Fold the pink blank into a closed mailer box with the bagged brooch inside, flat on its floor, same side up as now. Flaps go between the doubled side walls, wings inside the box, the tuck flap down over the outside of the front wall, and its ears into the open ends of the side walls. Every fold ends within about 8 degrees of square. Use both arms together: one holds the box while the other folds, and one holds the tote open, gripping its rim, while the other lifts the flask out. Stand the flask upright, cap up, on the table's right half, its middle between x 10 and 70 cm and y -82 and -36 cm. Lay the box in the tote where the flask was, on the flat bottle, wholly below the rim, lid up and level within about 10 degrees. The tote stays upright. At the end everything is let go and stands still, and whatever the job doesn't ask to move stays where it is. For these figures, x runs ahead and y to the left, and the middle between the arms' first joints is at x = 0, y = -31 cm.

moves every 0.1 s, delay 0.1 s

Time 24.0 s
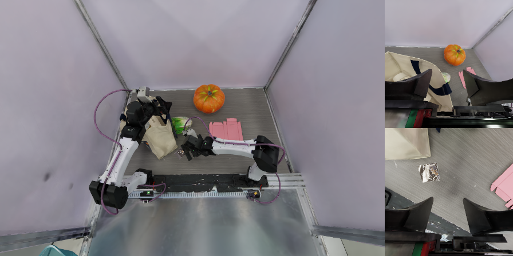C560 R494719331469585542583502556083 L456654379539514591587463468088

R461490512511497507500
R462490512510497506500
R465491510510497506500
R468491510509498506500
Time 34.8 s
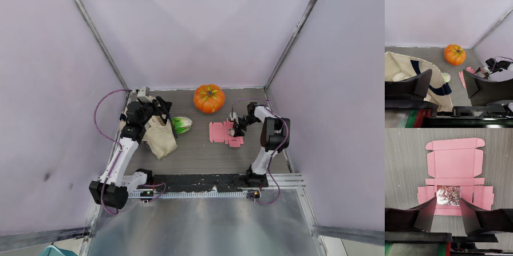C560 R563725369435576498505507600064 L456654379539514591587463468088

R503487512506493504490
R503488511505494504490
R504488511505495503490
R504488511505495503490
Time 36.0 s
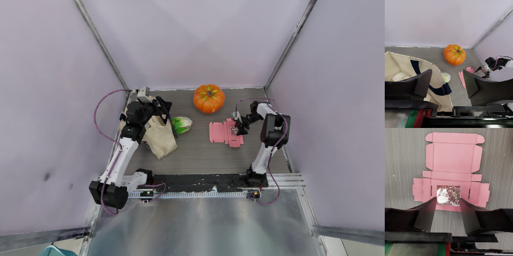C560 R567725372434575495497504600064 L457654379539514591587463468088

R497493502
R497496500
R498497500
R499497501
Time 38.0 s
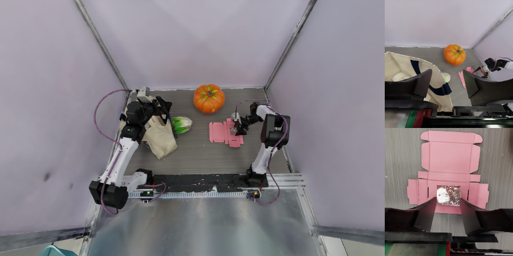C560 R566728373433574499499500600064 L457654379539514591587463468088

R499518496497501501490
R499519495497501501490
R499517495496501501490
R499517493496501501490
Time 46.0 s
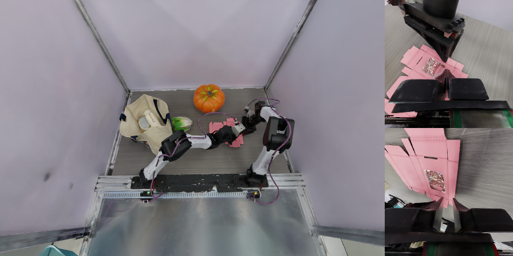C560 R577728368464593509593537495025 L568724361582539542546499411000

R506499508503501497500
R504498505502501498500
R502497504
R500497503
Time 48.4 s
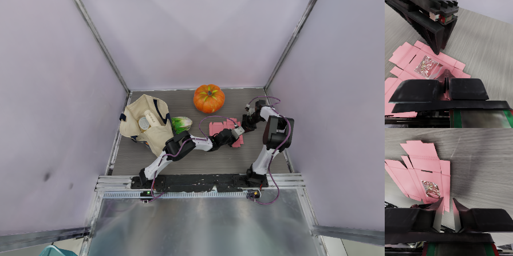C560 R580730374468593516594533496025 L570732360582538542546499411000

R496512489495499501500 L498513500
R497511490496499501500 L498513500
R498507493497499501500 L498513500
R499504495 L497513500
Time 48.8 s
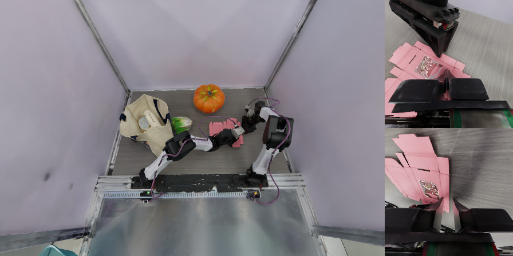C560 R579732372467594514594533496025 L570732360583537542546499411000

R499504495 L497512500499499503500
R499504495 L496512499499499504500
R498504495 L496512499499500504500
R498504495 L496512499499500504500
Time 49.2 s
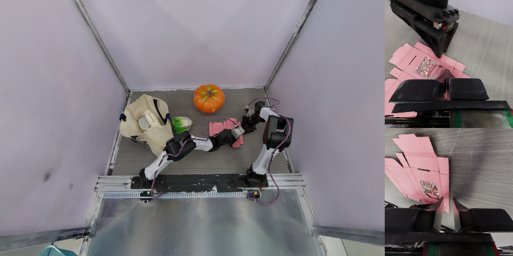C560 R579732372467594514594533496025 L570732361583536543546499411000

R498504495 L496512499498500504500
R499504495 L496511498498500504500
R497502495 L496511498498500504500
R494499494 L496511498498500504500
R492499494 L496511498498500504500
R490499494 L496511498498500504500
R488499495 L496511498498500504500
R486500494 L496511498498500504500
R487500495 L496511498498500504500
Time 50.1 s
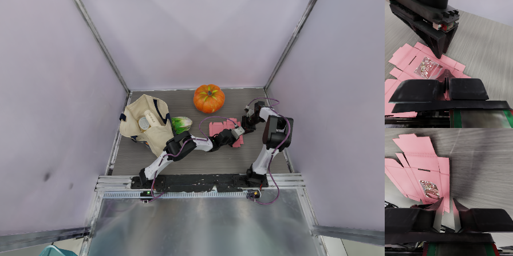C560 R579732372468594514594533495025 L571732361583536543546499411000

R490500495 L496511498498500504500
R492499495 L496511498498500504500
R492499495 L495511498498500504500
R492498495499500504500 L495511498498500504500
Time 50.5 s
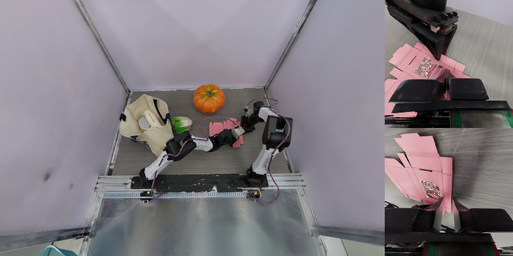C560 R578732372468594514594533495025 L571732361583536543546499411000

R491496495499500507500 L495511498498500504500
R491495495499499513500 L495511498498500504500
R490495496500499518500 L495511498498500504500
R492495498500499521500 L496511498498500504500
R489494498500499523500 L495511498498500504500
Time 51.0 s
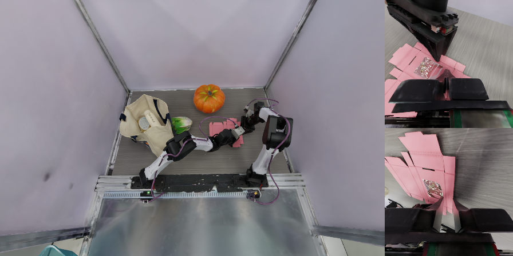C560 R577732372461591514592540495025 L571732361583536543546499411000

R488494498500498521500 L495511498498500503500
R488494498500497519500 L495510498498500503500
R488494498500497515500 L495511498498500503500
R487493498500497513500 L495511498499500503500
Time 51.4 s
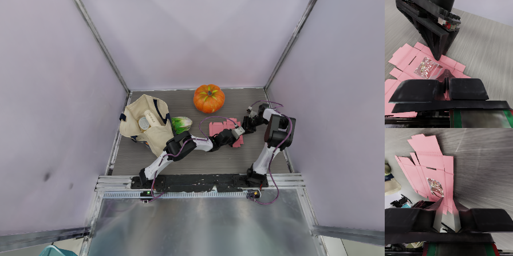C560 R577732372449584516585553493025 L571732361583536543546499411000

R487494498499497510500 L495511498499500503500
R488494498499497509500 L495510498499500503500
R488494498499497509500 L495511498498500503500
R488494498499498509500 L495511498498500503500
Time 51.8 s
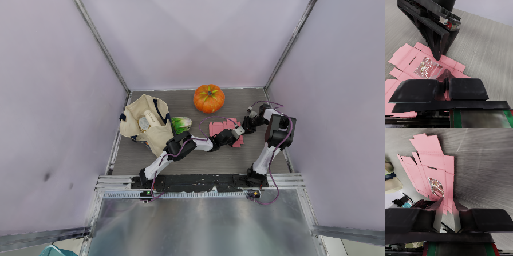C560 R577732372447583516583555494025 L571732361583536543546499411000

R488494498499498509500 L495511498498500503500
R489494499499498508500 L495511498499500503500
R491494499499498506500 L495511498499500503500
R496495502501498503500 L495510498499500503500
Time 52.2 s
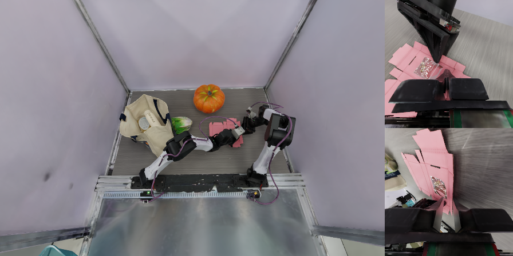C560 R575732371441580514580560494025 L571732361583536543546499411000

R499495504 L496511498498500503500
R501495505 L495510498498500503500
R502495506 L495511498498500503500
R502496505 L495511498499500503500
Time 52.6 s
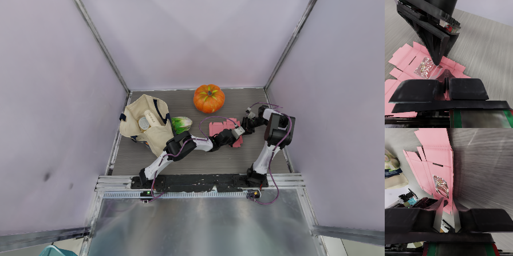C560 R573731370439578513578562494025 L571732361583536543546499411000

R502497504 L495511498499500503500
R501499502 L495511498499500503500
L495511498498500503500
L495511498498500503500
L495510498498500503500
L495511498499500503500
L495511498499500503500
L495511498499500503500
L495511498498500503500
R502500501500500499494 L495511498498500503500
R504500502500499499494 L495511498498500503500
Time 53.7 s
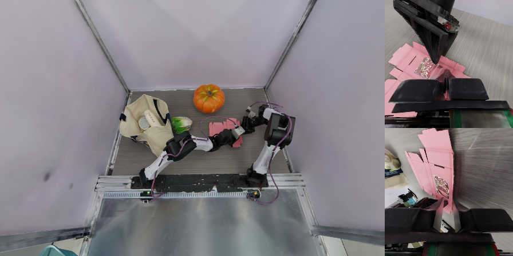C560 R574731371439578514578562495024 L571732361583536543546499411000

R505501501500499499489 L495511498499500503500
R505501501500499499492 L495511498499500503500
R505503499499500500490 L495511498499500503500
R506504498498500500495 L496511498498500503500
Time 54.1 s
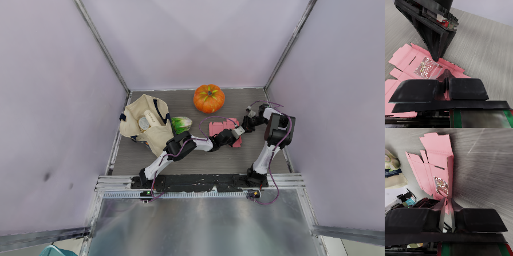C560 R574730372440579515579561498012 L571732361583536543546499411000

R507505498498500500489 L495511498498500503500
R506505498498500500493 L495511498498500503500
R505505498497500501495 L495510498499500503500
R504505497497501501500 L495511498499500503500
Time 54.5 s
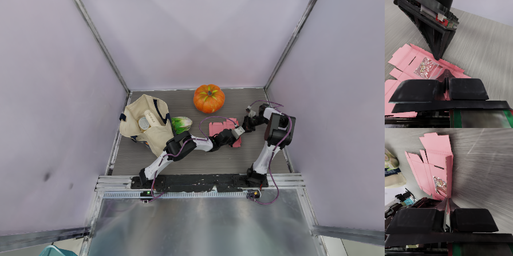C560 R575730372440579515580560499004 L571732361583536543546500411000

R503505497497501501500 L495511498499500503500
R503505497497501501500 L496511498498500503500
R503505497497501501497 L496511498498500503500
R503505497497501501497 L496511498498500503500
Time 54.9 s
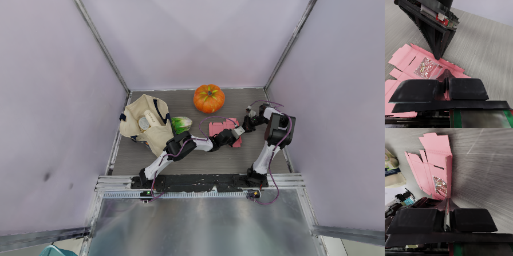C560 R575730372440579514580561499003 L571732361583536543546500411000

R502505497 L496511498498500503500
R500504497 L496511498499500503500
R499504497 L496511498499500503500
R499503498 L496511498498500503500
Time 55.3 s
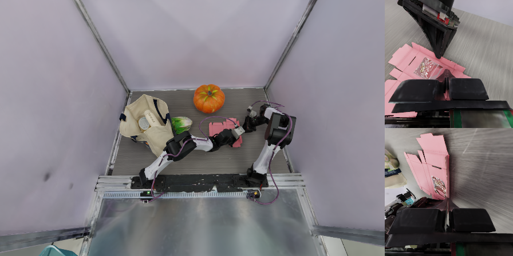C560 R576731372440579514579561498002 L571732361583536543546500411000

R499503498 L496511498498500503500
R499503498 L496511498498500503500
R500503498 L496511497499500503500
R500503498 L496511498499500503500
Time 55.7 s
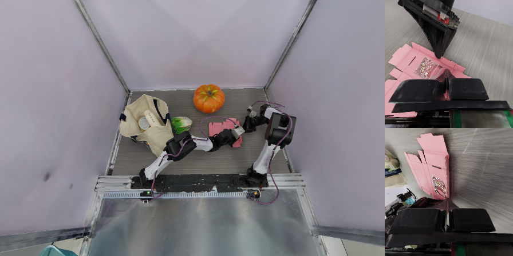C560 R576731372439578514579562498002 L571732361583536543546500411000

R500503498 L495507498498500503500
R500503498 L496503498498500503500
R500503498 L494489496499501504514
R500503498 L493476494501503505506
R500503498 L488465485506507507507
R500503498 L485454475510513509500
R500503498 L488455478511513506500
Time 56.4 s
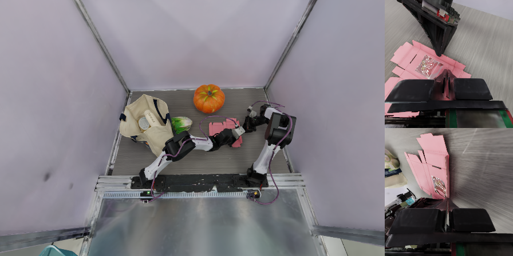C560 R576731372439578514579562497002 L568732360580542543545503411005

R500502499499495493499 L490448475514516503508
R500502500499490487499 L493441474517518500508
R501501501500485482499 L492436472520520499511
R501501501502482478499 L493432470522522498507
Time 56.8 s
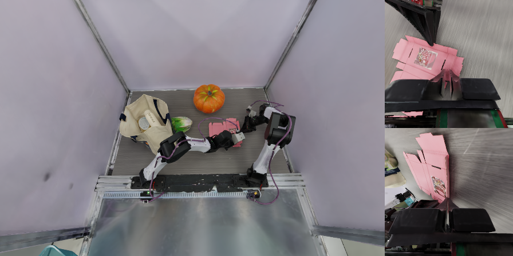C560 R576731372442580511581559500001 L561731352578552535532516407013

R503501501503482476499 L496435470523523497511
R506501501504482475499 L495440471523523497507
R507501502506481474499 L494449472523523497511
R508500503508480473499 L493456471523523498507
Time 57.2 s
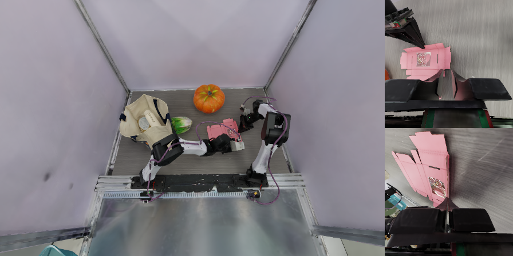C560 R573730373453588503588546513001 L556726342579556527510531406025

R510500503510479473499 L493463471523523497511
R512500504511480473499 L495467472523523497507
R513500504509485478499 L501464481518518493505
R515500504510487480500 L505463485516516491507
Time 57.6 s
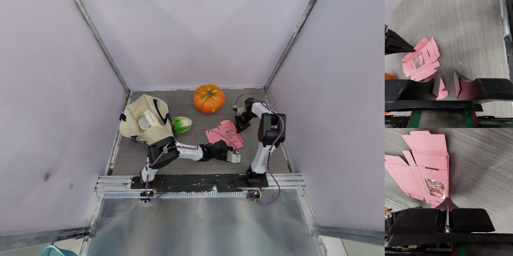C560 R571730372469595500590529532001 L549730332576562519486545412037

R515500505510489482500 L508462489514514489507
R515500505510489482500 L506465488513513489505
R515500506510489483500 L506469486511512490500
R514500506509491485500 L507470488509510490500
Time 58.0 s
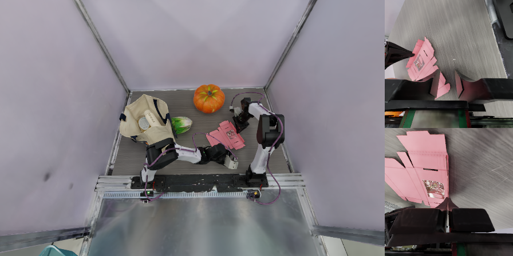C560 R571730372479598502589519541001 L547730329577562517475553419043

R513501506510487485500 L508470491506507490500
R511500506511482484500 L508470493504505490500
R510501507511477486500 L508471494502504490500
R509501508510473488500 L508471494502504490500
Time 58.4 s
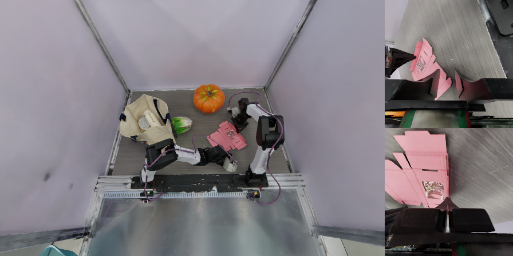C560 R571730372486599505585509551001 L547730328578561516471557423043

R508501508508472491500 L508471495501503490500
R505501507507470494500 L508471495501503491500
R502501506506469495500 L510471499501502491500
R500501504505468496500 L510474503502501491500
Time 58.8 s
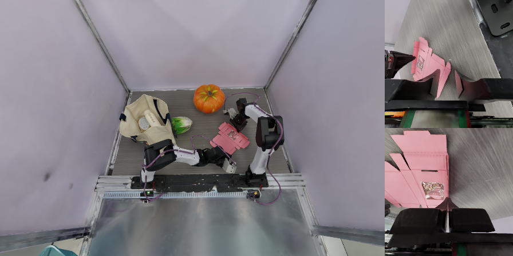C560 R572730374489599507571503570001 L547728326579560514470557424043

R498501503504468497500 L508483504502500493500
R497501501503469497500 L505492504501499496500
R497503500502477498500 L502499503
R497505498502485499500 L500502503
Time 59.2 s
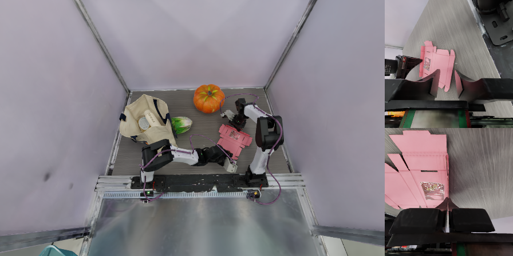C560 R572730375490599507550499587001 L549722326583554514474560425043

R498505497501491499500 L499503502
R498504496501494499500 L499503502
R498504496501495499500 L499503501
R498504496501496499500 L499503501
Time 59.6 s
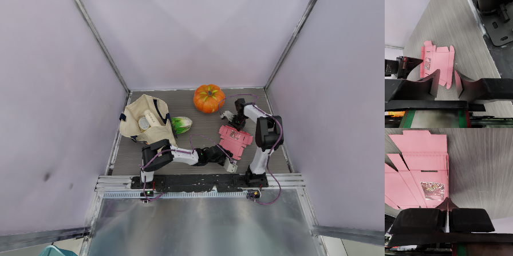C560 R572730376490599507544498590001 L550722326584553514474561425043

R498504496501496499500 L499503501
R498505496501496500500 L499503501
R498504496501496500500 L499503501
R498504496501496499500 L499503501
R497504496501496499500 L499503501
R498505496501497500500 L499503501
R498504496501497500500 L500503500
R498505496501497500500 L500502500
R498504496501497499500 L500502500
R497504496501497500500 L500502500
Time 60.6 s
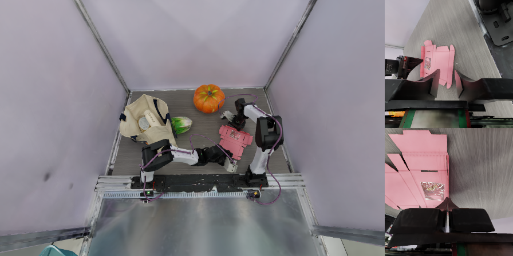C560 R572730376490599507543498590001 L549722326583553515474561425043

R498504496501497500500 L500502500
R498504496501497500500 L500502500
R498504496501497500500 L500502500
R498504496501497499500 L500502500
R497504496501497500500 L500502499
R498504496501497500500
R498504496501497500500
R497504496501497500500
R497502496499497497500 L504504505500502501500
R497500496499497495500 L507507509500504501500
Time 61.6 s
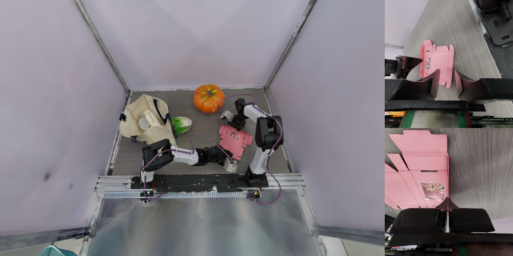C560 R572730376490599507543498590001 L549723326583554515474561425043

R497499496498497494500 L510509510500505500500
R497498498498497494500 L509504509500505499500
R498495498497498492500 L507501506501505498500
R498492498496499491500 L508498503501505497500
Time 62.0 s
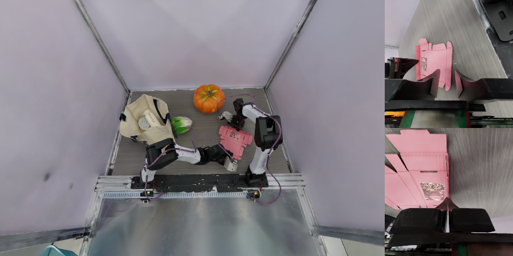C560 R572730376493600506541497591001 L550728328582556513471559424043

R498492497497499491500 L508495501501504497500
R499493497498500493500 L508496502501503496500
R502494496499502495500 L508495503502503495500
R503494497500503496500 L508497503502503495500
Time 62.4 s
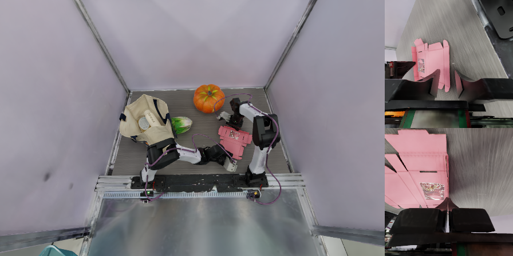C560 R570730376498600503538498593001 L550730328581557511469558425043

R502494498500502497500 L507500503502503496500
R502494498500502497500 L505500502501502497500
R502494498500502497500 L503500502501502498500
R502495500 L502500501
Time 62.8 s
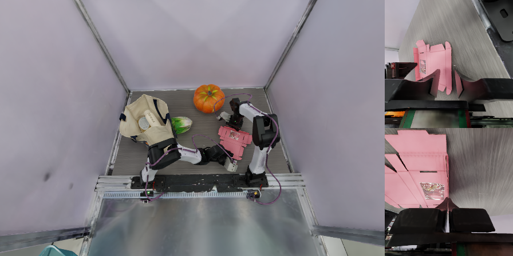C560 R571730375499600502539499592001 L552730328583555511471560425043

R501496502 L502500502
R501496503 L502500501
R500497504 L501500501
R499497504
